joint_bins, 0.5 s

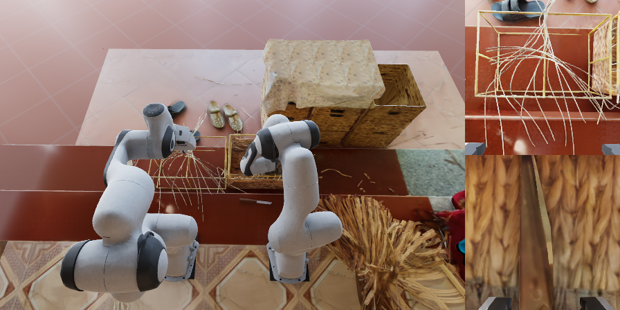R joints 14 46 0 -131 0 178 -31, 464 -138 50, 2 1 -100, 100 0 2, 47. L joints 0 -39 1 -159 -1 120 45, 329 250 447, 1 -2 -100, 1 -100 2, 78. Camera -181 -9 1385, 47 1 -88, 1 -100 -1

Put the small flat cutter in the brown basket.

125 67 130 106 127 88 128 156 128 128 128 128 128 128 128 254
